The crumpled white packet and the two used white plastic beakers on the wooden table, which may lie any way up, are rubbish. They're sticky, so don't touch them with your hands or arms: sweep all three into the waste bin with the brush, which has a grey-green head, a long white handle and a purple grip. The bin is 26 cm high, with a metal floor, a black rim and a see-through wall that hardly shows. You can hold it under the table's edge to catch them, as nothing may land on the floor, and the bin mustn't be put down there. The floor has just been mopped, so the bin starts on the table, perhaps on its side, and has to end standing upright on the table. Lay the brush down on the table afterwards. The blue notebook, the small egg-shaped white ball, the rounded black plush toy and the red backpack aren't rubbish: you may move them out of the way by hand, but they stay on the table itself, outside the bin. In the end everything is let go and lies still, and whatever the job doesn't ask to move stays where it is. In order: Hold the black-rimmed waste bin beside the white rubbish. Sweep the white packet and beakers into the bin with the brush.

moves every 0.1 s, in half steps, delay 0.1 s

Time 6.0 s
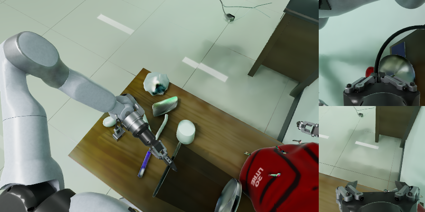C562 R628677325517581556595501470090e586583204 L510688288566516427488599510004e409597340

L509408516516500528497
L511378517521502531496
L512372513520502530497e526322385
L509416506511502514497e531386421
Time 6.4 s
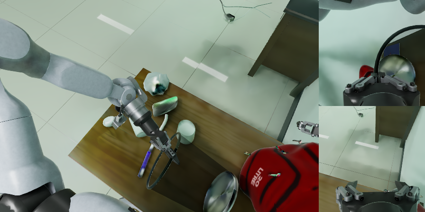C562 R628677325517581556595501470090e586583204 L511669291559540430465591522004e407578331

L505470504507500502497
L500496500
L505490496
L506490498
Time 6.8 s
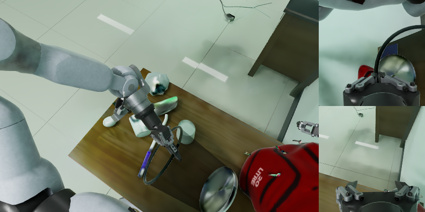C562 R628677325517581556595501470090e586583204 L511666292558544431463589525004e410567323

L506490498
L504492499
L502494499
L502496499
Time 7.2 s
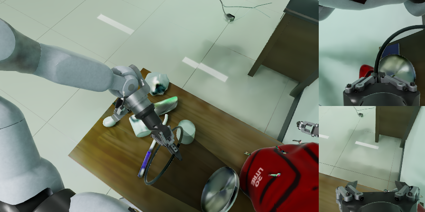C562 R628677325517581556595501470090e586583204 L512665292559543431463590524004e410567323

hold
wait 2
L503498500e500500500
L509490506500494500497e498492491
L517480512502488499497e494480479
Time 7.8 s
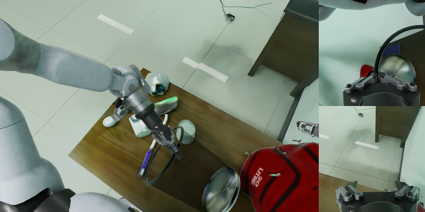C562 R628677325517581556595501470090e586583204 L513664292560542432463590523004e410566322

L522472519504482499497e491468464
L524466525507476500497e486460452
L523460530507472500497e481456442
L521456537507466500497e478454434
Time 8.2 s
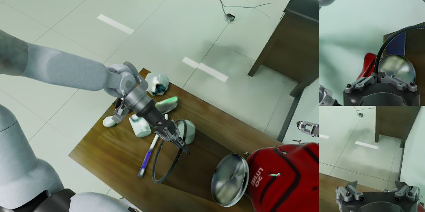C562 R628677325517581556595501470090e586583204 L519656297571543445461590519004e407560313

L518454544507462502497e475454424
L512452549507460502497e473456418
L503450553506458501497e471460412
L494452558503456500497e469466410
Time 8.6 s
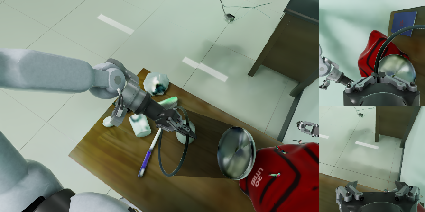C562 R628677325517581556595501470090e586583204 L523646308584544469456589510004e402551298

L485456557500456500497e467474410
L478460554498456501497e468480411
L472464549497458500497e469486413
L467468543497464500497e469492420
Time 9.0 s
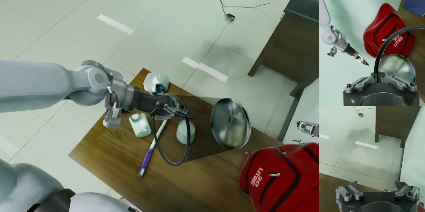C562 R628677325517581556595501470090e586583204 L519637319590544497456590493004e396547281

L467474535496468498497e474496432
L470478530496474498497e479500443
L476486521497480500497e486500458
L484492515497488500497e492500473
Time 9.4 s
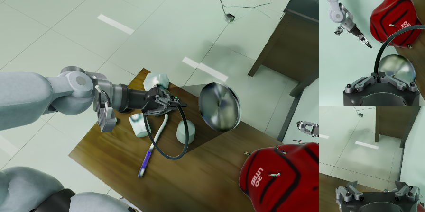C562 R628677325517581556595501470090e586583204 L514633325590543513460590482004e392546270

L492496506e497500490
L497500502
hold
L498500504
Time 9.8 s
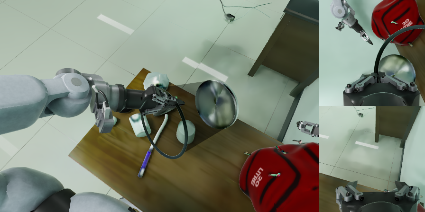C562 R628677325517581556595501470090e586583204 L513633325589543514460590480004e391546268

L498500504
L498500504
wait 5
L501496517500496500497e501500504
L494490565500484500497e501500514
L481480630498466497497e501504532
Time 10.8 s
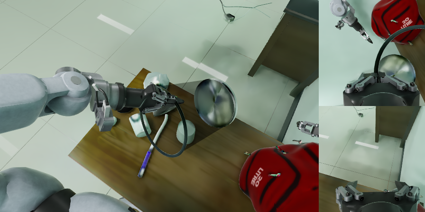C562 R628677325517581556595501470090e586583204 L512632331588543518461589479004e391546270

L459476690493450498497e501506547
L430482734487438500497e500510560
L392494761480428497497e502514572
L351512767472420496497e501520577
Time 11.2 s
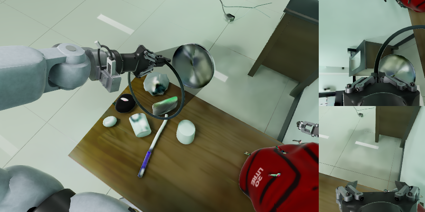C562 R628677325517581556595501470090e586583204 L498629375574546549476587456004e391548280

L312536751463414498497e501524580
L288558719455412494497e501530580
L278574677450414488497e501536580
L281586632448418484497e498540577
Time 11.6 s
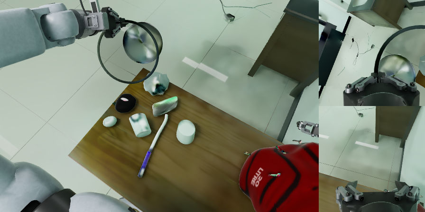C562 R628677325517581556595501470090e586583204 L456641419538564567518566427004e391554295

L298588591447424480497e497542572
L328580558451432475497e497542565
L360566534457440473497e497540555
L389552519462450473497e498536547
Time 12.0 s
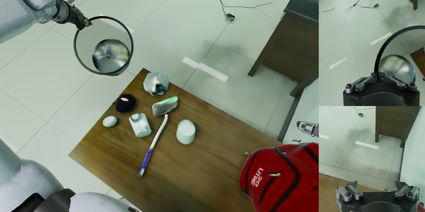C562 R628677325517581556595501470090e586583204 L420659431519582554564530430004e390562308

L420536511471460475497e498532537
L446522508480470480497e498524527
L472510503489484488497e499514516
L493504500496496495497e500506507
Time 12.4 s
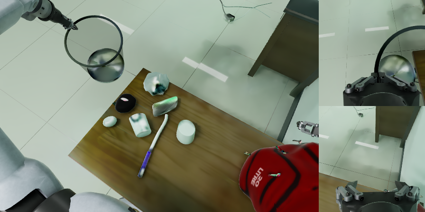C562 R628677325517581556595501470090e586583204 L408664433520587545582510443004e389567314

hold
L506502498
L508502497
L508502497
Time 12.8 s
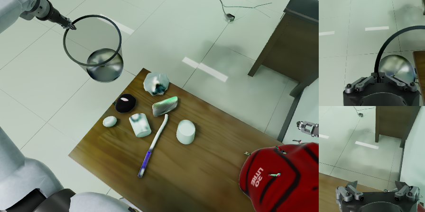C562 R628677325517581556595501470090e586583204 L407664433520587545582510443004e389567314

L506502498
L504502499
hold
hold
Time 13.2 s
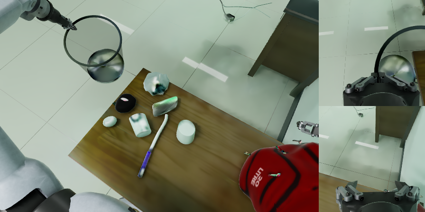C562 R628677325517581556595501470090e586583204 L408665433521587544582509443004e389568315

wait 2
L501502504e505500504
L502512513498498501497e514506515
L501526524498494504497e525514529
L502542536499492506497e531524541
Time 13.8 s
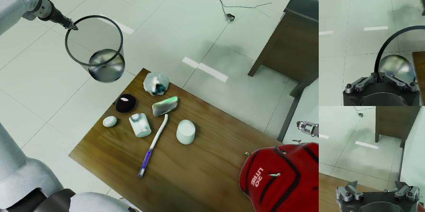C562 R628677325517581556595501470090e586583204 L409667435520588544583509444004e392570318

L504560545498492507497e540534553
L506576548498492507497e547548562
L507592552496490508497e554560567
L504606552496490508497e554572567
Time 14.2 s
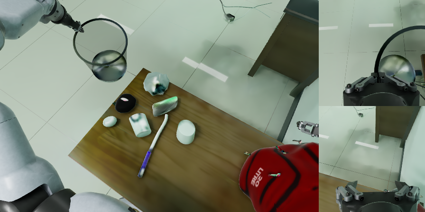C562 R628677325517581556595501470090e586583204 L410682445514589544586511450004e400579329

L502620546496490508497e552586566
L496632538496488508497e548594559
L495640529496488508497e544602554
L492644519495488506497e537608545
